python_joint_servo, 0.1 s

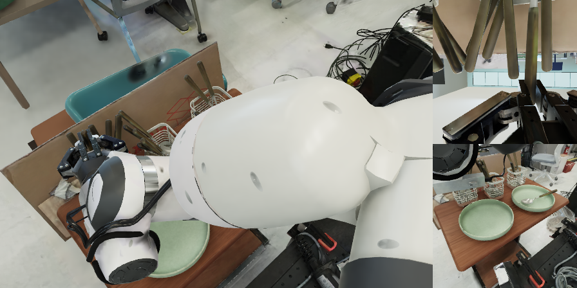R joints 21 28 1 -113 -130 135 149, 729 191 208, 94 -20 -28, 21 98 0, 13. Camera 236 252 822, 42 -35 -84, -64 -77 0
arm.servo_j([0.362, 0.485, 0.023, -1.978, -2.270, 2.352, 2.603])
arm.gripper.move(0.013)

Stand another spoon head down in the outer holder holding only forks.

arm.gripper.move(0.030)
